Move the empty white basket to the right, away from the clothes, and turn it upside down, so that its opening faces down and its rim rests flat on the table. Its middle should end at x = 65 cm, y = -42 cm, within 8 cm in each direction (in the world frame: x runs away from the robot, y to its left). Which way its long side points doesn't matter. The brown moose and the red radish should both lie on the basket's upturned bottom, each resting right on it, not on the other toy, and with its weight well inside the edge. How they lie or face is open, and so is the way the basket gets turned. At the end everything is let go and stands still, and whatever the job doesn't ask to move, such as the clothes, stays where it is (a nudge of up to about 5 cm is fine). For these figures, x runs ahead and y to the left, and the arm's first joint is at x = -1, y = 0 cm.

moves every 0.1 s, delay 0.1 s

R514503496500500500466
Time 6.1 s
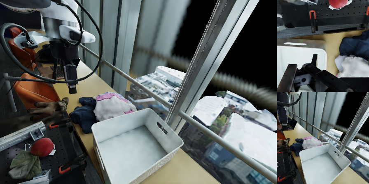C530 R447565341505600494441508580089e352469275

R528507491501500501466
R541510487501500501469
R537508487500500501480
R541508487500500501489
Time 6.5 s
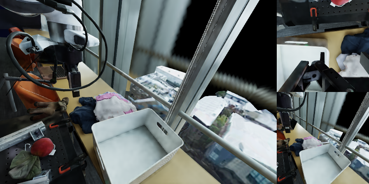C530 R452567339504600496441506581061e355468276

R544507488
R550507486500499501500
R540505488
R542506487
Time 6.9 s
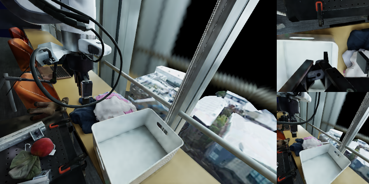C530 R464570335503600497442504582055e363466281

R545507487500499500500
R550508485
R540506487
R542507487500499501500
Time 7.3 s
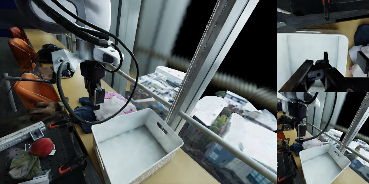C530 R473572333503600498443503582055e370465284

R544507487
R550508486
R540506489
R541508489501499502500
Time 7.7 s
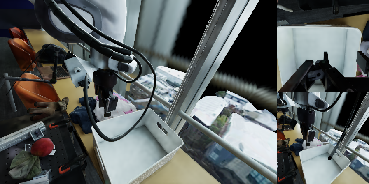C530 R484574329502600498443503582055e379465288

R543508490
R549509489503500502500
R540507491
R542508491
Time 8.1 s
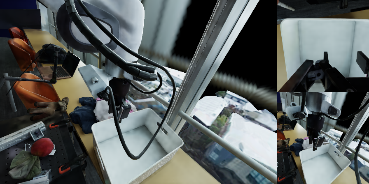C530 R496577325501600499443501582055e389466293

R544508490
R549508489502499501500
R540506491
R542508490
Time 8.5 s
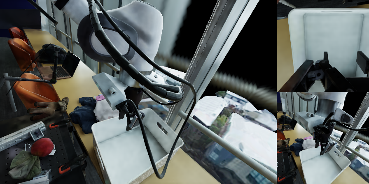C530 R506580321501600500443501582055e398469296

R543509490502499502500
R548509489503500502500
R538507491502500502500
R539508489502499503500
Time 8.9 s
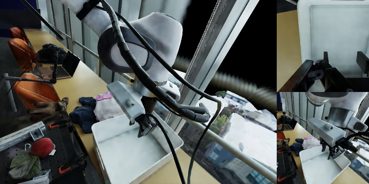C530 R517583318501600501444499583055e407472299

R541509489502499503500
R546510488503499503500
R537507490502499503500
R537511490502499503500
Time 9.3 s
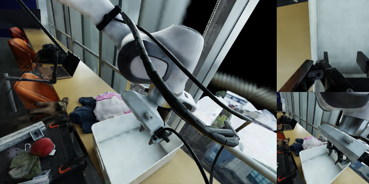C530 R528586315500600503444498583055e416478301

R539514491502499503500
R540516491503499503500
R534513492502499503500
R526517495502499502500
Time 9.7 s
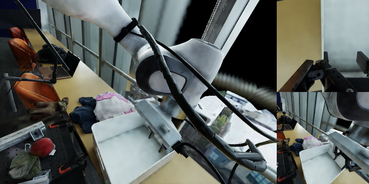C530 R537591312498600503444496583055e424484302

R518518499502499502500
R512518501503499502500
R509515502503499502500
R509512501
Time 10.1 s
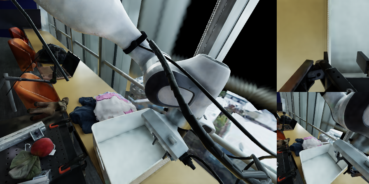C530 R540597311496600503445495583055e430489303

R508509501
R508508501
R508507501
R509507501
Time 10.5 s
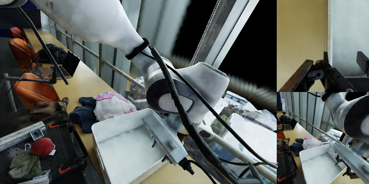C530 R540600311495600504445494583055e432491303

R509507501
R508504501
R507502501
R507500501
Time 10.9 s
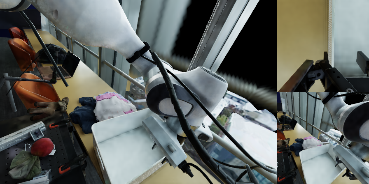C530 R541602310495600503445494583055e433492303

R506498502503499499500
R506498502503499499500
R506498502
R505499501
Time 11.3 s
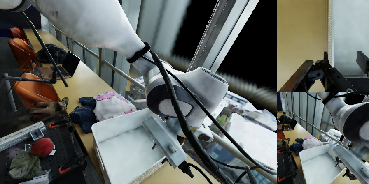C530 R542602311496600505444494583055e433492303

R504499500
R502500500
hold
hold
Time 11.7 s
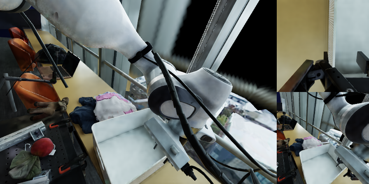C530 R543602311496600506444493583055e434492302

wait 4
R500514499
R500525498
R500533497
R500528497
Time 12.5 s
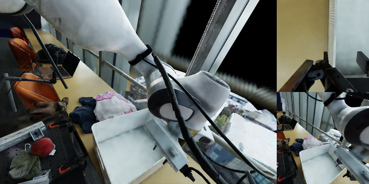C530 R543606311496600506444493583055e435494303

R500525498
R500520498
R500516499
R500514499500501499500
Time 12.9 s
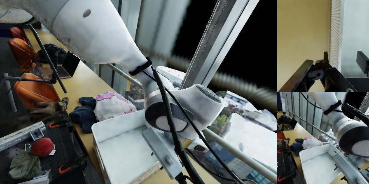C530 R543614310495600506444493583055e438497303

R499512499
R499511499
R499511499
R498511499
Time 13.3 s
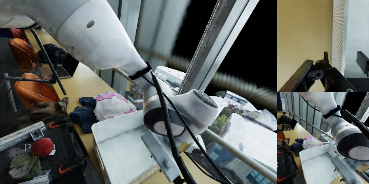C530 R544617310496600506445493583055e439499303

R498510499
R498507500500500500460
R498504500500500500460
R499502500500500500460
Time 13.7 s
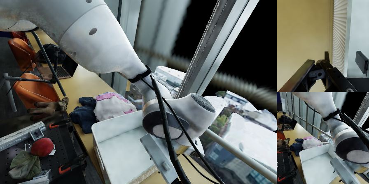C530 R543620310496600505445493583042e439500304

R499500500500500500460
R499500500500500499468
R499500500500500499479
R499500499500500500488
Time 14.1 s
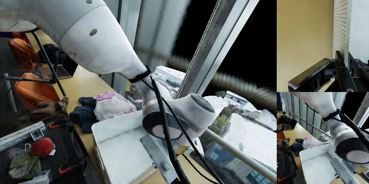C530 R543620310496600505445493583008e439500304

R498501499
R498501499
R498501499
R498501499
R498501499
R498500499
R498500499
R498500499
R498501499
R498500499
R498500499
R498500499
R498500499
R498500499
R498500499
R500476500497499498496
R502452500494499496496
R506435501489497492496
R509422504485497489496
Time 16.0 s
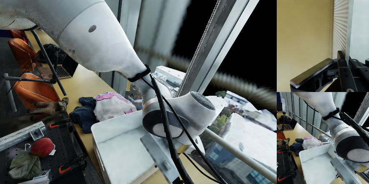C530 R544617309497600503443496582005e438498304

R509419508484498488495
R509422511483499487496
R509427510483499486495
R511431507483499485495
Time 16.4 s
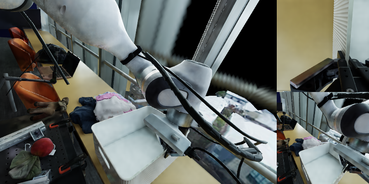C530 R548598310508599487439516578005e431491307

R513433505484498484495
R516433505484498484495
R518435504484498483495
R520438504485498482495
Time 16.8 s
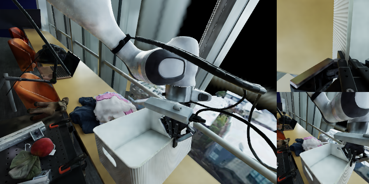C530 R552581311523592468439539569005e424486311

R522444503485497482495
R523449502485497481495
R525455500485497481496
R527458499486497481495
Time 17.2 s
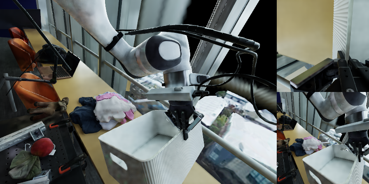C530 R557571310537581455443558558005e421485314

R529462498486496480495
R532464497486496480496
R534467495485496479495
R536469495485496479495
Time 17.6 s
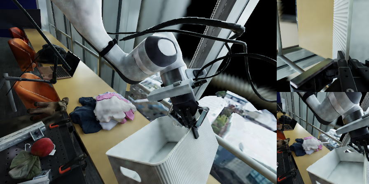C530 R563565306550568447450573546005e420485317

R538470495485495479495
R539471495485495478495
R539473494485495478495
R540474494485495477495
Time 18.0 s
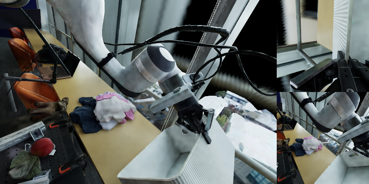C530 R570564301562551440460586533005e422489321

R540476495485494477495
R541476496484494476495
R541476498484493476495
R541476500484493475496
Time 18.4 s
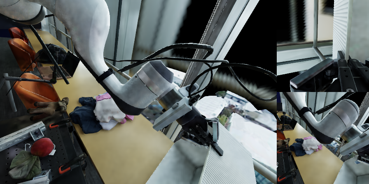C530 R576566294569536437471593521005e426495326

R539476504484492475496
R537475506484491474495
R534475510484490474496
R530475513484490474495
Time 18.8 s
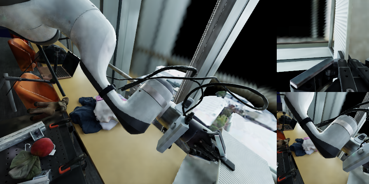C530 R582570286576513437488599506005e430508333

R524476517483490473495
R519476521483490472495
R512480529483491472495
R506484535483492472495
